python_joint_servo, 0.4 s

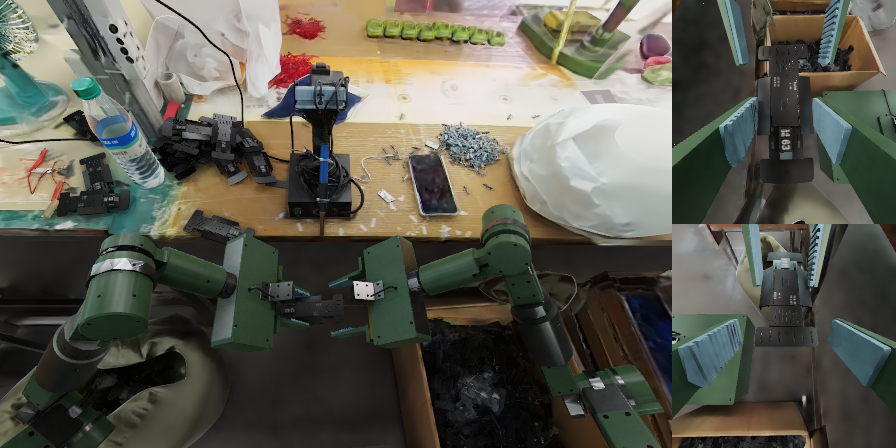R joints 144 -73 -119 -95 79 98 -34, 421 -76 721, 0 70 -71, 100 0 0, 80. L joints -127 -95 136 -111 -48 100 16, 422 -7 724, -1 -61 -79, -100 2 0, 49. Camera 262 -39 1267, 52 -6 -85, -6 -100 4
right.servo_j([2.510, -1.275, -2.076, -1.662, 1.381, 1.704, -0.600])
right.gripper.move(0.080)
left.servo_j([-2.216, -1.652, 2.380, -1.945, -0.844, 1.754, 0.282])
left.gripper.move(0.049)

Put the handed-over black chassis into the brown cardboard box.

right.servo_j([2.508, -1.276, -2.077, -1.660, 1.377, 1.702, -0.603])
right.gripper.move(0.041)
left.servo_j([-2.212, -1.654, 2.385, -1.947, -0.838, 1.751, 0.279])
left.gripper.move(0.015)
